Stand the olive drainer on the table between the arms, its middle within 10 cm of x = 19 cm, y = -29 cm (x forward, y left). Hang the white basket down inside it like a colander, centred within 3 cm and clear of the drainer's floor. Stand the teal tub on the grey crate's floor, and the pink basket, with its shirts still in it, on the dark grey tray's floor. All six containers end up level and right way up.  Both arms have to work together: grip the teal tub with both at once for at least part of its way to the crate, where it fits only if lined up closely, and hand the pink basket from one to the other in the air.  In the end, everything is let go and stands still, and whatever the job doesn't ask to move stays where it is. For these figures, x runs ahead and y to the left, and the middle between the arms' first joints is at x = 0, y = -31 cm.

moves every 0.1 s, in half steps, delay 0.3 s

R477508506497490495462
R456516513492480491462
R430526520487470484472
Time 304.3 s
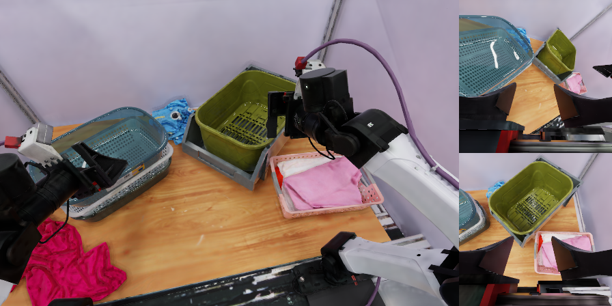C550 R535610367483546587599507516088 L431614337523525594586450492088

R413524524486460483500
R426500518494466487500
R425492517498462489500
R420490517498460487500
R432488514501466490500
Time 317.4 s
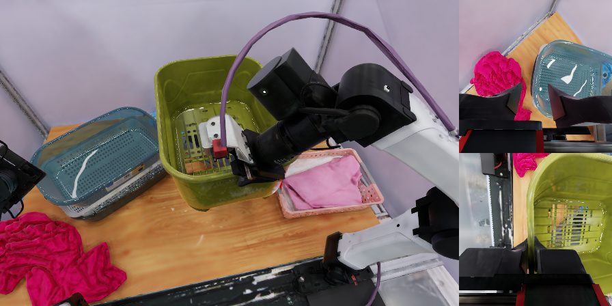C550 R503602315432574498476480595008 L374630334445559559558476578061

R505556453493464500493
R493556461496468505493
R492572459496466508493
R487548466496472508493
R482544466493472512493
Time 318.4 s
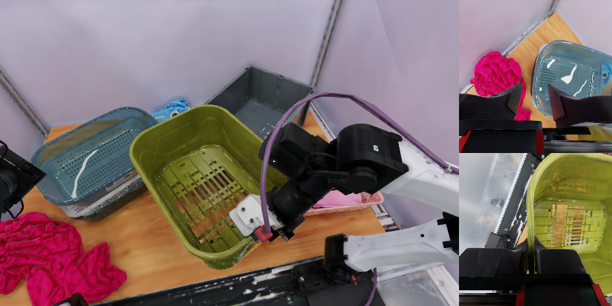C550 R513626300443578473441483579008 L374630334445559559558476578061

R483574463488474508493
R485554467487478506493
R480544473489482509493 L504528507503498501500
R471540481491486516493 L508558512507498503500
R468538485492488517493 L510566515507498503500
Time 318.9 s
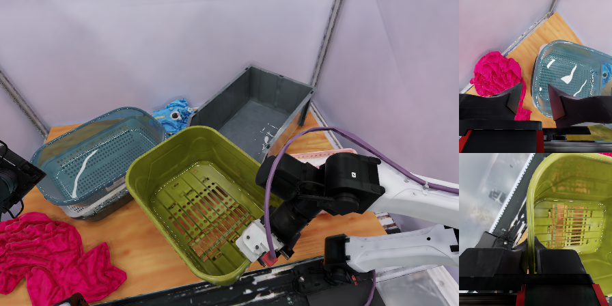C550 R514641297447578467432484571008 L374630334445559559558476578061

R473538484490490514493 L508566523508496504500
R475530483489492512493 L502552535512496507500
R478520481488492511493 L496530534512496507500
R482508481487494506493 L494530528508496504500
R489504483488494501493 L493520526506496506500
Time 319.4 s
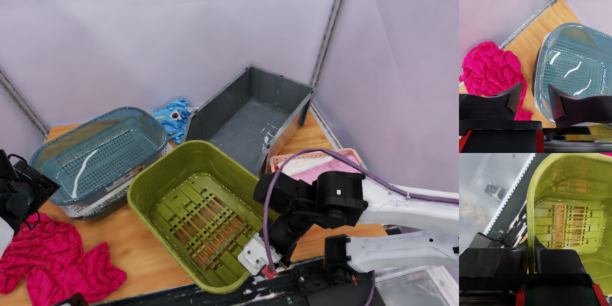C550 R513651296447578466429482568008 L377643334446560559558476578061

R492504484487496499493 L494512521506496506500
R492504484487496499493 L497512514
R492504484487496499493 L497504509
R494502484490496499493 L496500508
R496502486490496499493 L497502507
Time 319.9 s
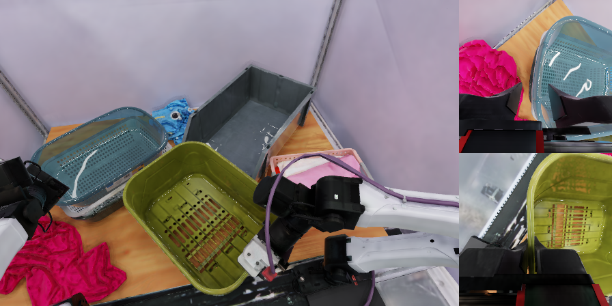C550 R512653296444575465429479568008 L377649337445557561558474577061

R498502487490496499493 L499504506
R498502487490496499533 L499506503498498501460
R498502487490496499533 L499504503498498501460
R503504486489498495528 L497502499498498501460
R523518484489502483500 L499502498498498501477
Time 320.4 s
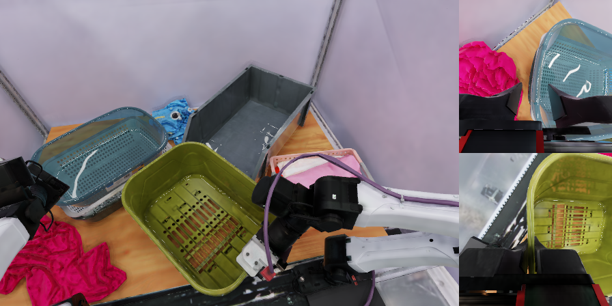C550 R511652296444575464429479568010 L377649338444556561558474577055

R530520487489504481500 L499502498497500499482
R531518492492504481500 L501500497499500498483
R531518492492504481500 L501500497499500498483
R527516494493504483500 L501500497499500498484
R526486492497504488500 L501482497
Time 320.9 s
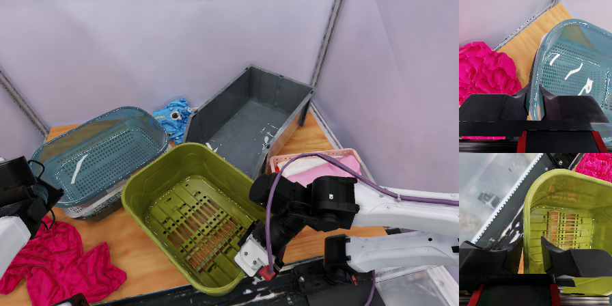C550 R507651295440570461428475565040 L376649338443556560557474578017

R525456491499504491500 L501462497498500497490
R524416489500502493500 L502430496496500493490
R517382489 L502398499496502493490
R513376494 L503368505500502493490
R515388497 L501354509503502493490
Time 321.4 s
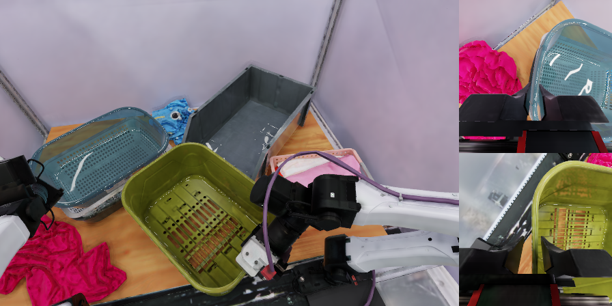C550 R511650293446573459428484567040 L377648338444558559557475579017

R516436502503502493500 L503382508504502492490
R514470503504502492500 L506420501503502493490
R514498503504502492500 L508454497502502492490
R508500504505502497500 L506466498502502492490
R502494506506502501500 L503458508508500494490
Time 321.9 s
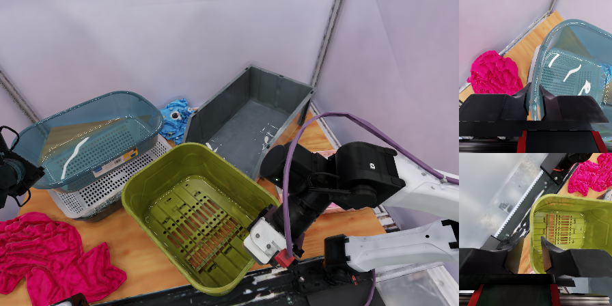C550 R511628291443571458428482567040 L376628338445561556556478579017

R498494508507502503500 L499446513515500497490
R497492507507500503500 L497440517518500498490
R496492505505500504500 L498440518518500498490
R497492502 L496446519518500498490
R497494502 L498454518518500498490
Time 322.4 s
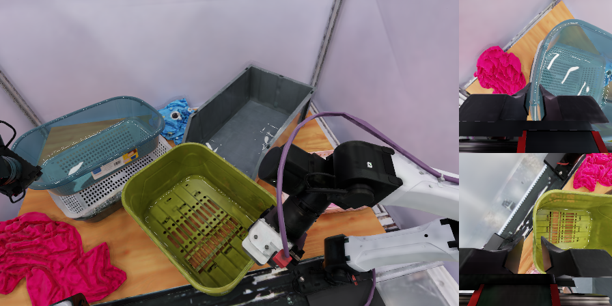C550 R513629292446574459428485568040 L377627336447567552556482581017

R498496501 L497460517518500498490
R497496499 L498460518518500498490
L496458519519500499490
L496458519521500498490
L496460519519500499490
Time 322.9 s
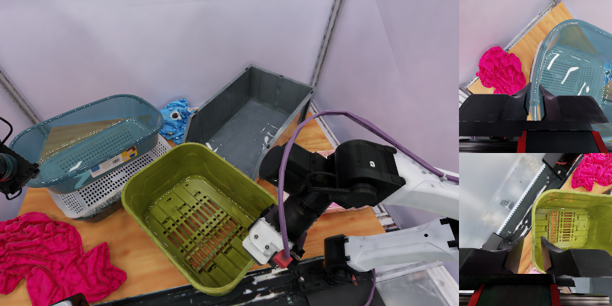C550 R513628292446574460428483567040 L377625335447568551556482581017

L498468516516500499490
L499478513513500501490
L501484509508502502490
L499490503
L500494500
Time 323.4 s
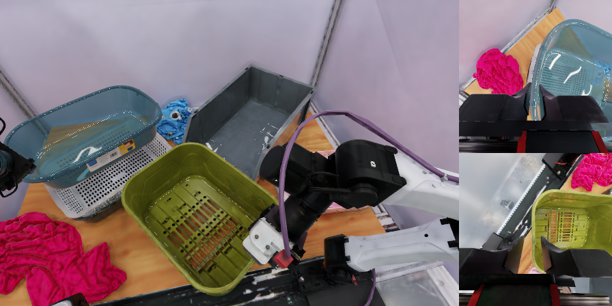C550 R513628292445574460428483567040 L377621337448565555555477580017

L499496498
L499496498
hold
hold
hold
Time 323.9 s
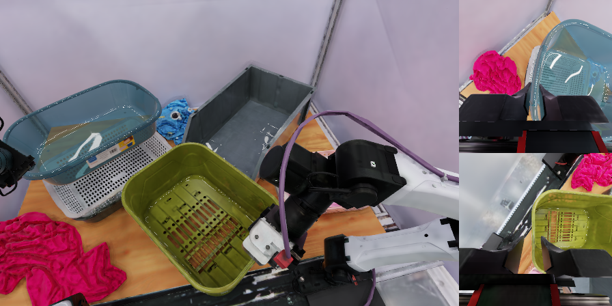C550 R513628292446574460428483567040 L377620338448564557556475579017

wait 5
L494498499498512501490
L488492501498524501490
L484486506500540500490
L488480515500552500490
L499482527502564499490
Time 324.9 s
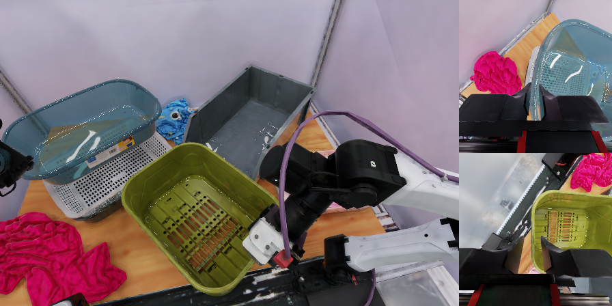C550 R513628292445574460428483567040 L376620338448564557557475579017

L507494536498570497490
L518512538495574496490
L525518538494574494490
L536520536493574493490
L541520533493574490490
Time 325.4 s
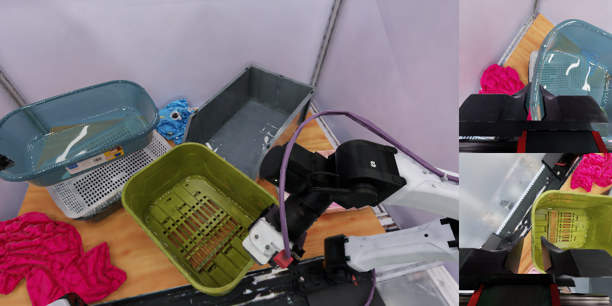C550 R513628292445574460428483567040 L370615339462561569574475562017

L549522530493574490490
L555526528492572488490
R480480506499498503520 L563528523491570487490
R460458512498496504520 L568528522490568485490
R456454513499494506515 L565528512489556483490
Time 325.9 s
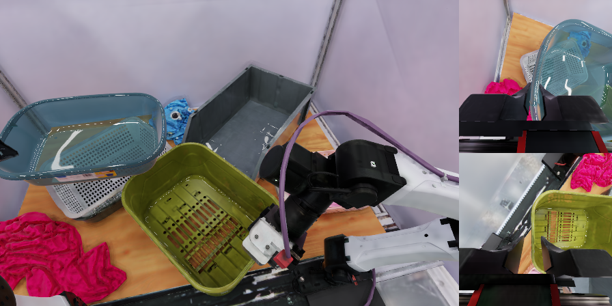C550 R513628292445574460428483567040 L370613347488561579593478531017

R450450514498492504500 L570530508488552482490
R453458517497492499500 L574530503487548480490
R450444519497492502500 L579530507487550480490
R464456514496494501500 L574530503487542477490
R467460512494492499500 L578532501486542476490
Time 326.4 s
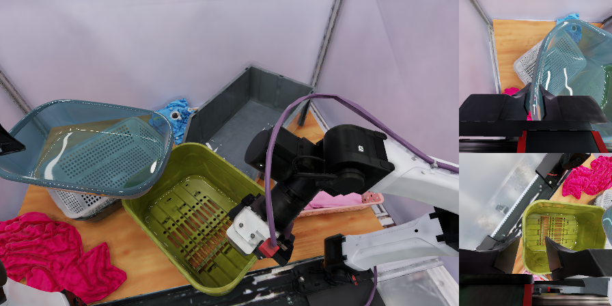C550 R504620294443571459427479565059 L373613352508561579598482504017

R467462512493492497500 L581532499484542477490
R457448514494492499500 L586528503484546477490
R467464512493494497500 L581528499484540477490
R467468512493492497500 L585530494483540475490
R466470513492492496500 L586530488483540475490
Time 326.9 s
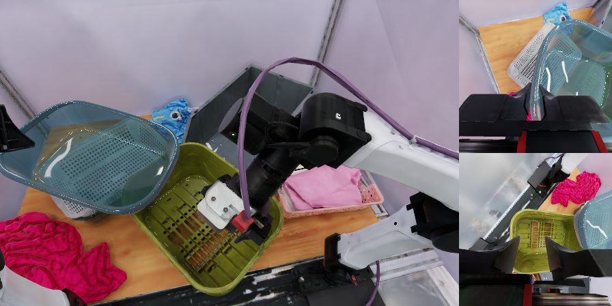C550 R493609297441568457426475562059 L378613356522562575598484485017

R458464516493492497500 L590528491483542475490
R463474513492492496500 L584526490482540473490
R473490511493492493500 L579528486481536474490
R481498511493494493500 L574528482480530473490
R483500511494494494500 L572528478480526473490
